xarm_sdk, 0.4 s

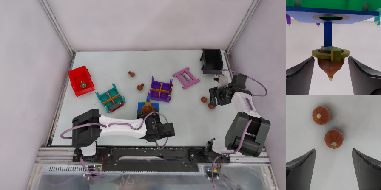R 290 -376 86, 51 14 -85, 26 -96 0, 63. L 205 13 154, 76 7 -64, -11 99 -2, 57. Camera -174 13 968, 50 3 -87, 1 -100 -3
right.set_servo_cartesian([289.7, -376.3, 86.4, 179.9, -32.1, 15.3])
right.set_gripper_position(639)
left.set_servo_cartesian([205.1, 13.4, 153.7, -178.4, 49.8, -172.7])
left.set_gripper_position(583)

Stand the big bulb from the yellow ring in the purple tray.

right.set_servo_cartesian([289.5, -376.5, 86.4, 179.9, -32.1, 15.3])
right.set_gripper_position(642)
left.set_servo_cartesian([204.7, 14.0, 180.9, -177.2, 49.2, -170.5])
